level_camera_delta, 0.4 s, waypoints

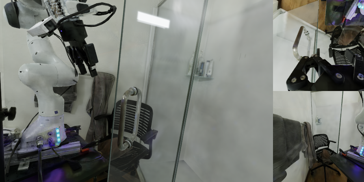R -165 28 474, 28 90 33, -74 -2 67, 69. Camera 545, 2 15 99, 99 -11 0

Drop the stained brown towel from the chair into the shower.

R478498604481521519505
